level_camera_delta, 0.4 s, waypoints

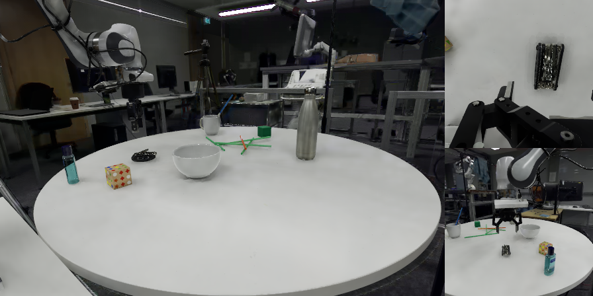R -310 181 874, 1 100 -1, -15 2 99, 87. Camera 300, -1 28 96, 100 3 0

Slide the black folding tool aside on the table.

R500520514501504501500
